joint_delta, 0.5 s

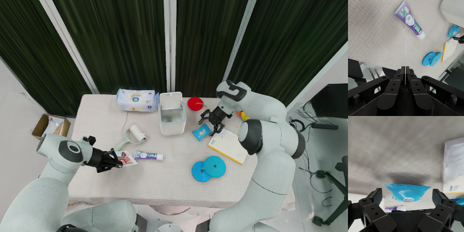R joints -15 51 15 -91 22 102 -12, 535 -147 22, -52 56 -64, -74 -68 0, 85. L joints 20 -34 15 -171 -30 113 -35, 244 260 197, 4 -67 -74, 62 -57 54, 1. Camera -22 4 1163, 48 3 -88, 8 -100 1

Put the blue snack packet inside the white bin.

R500502501494502510497500 L467464387520399536341499
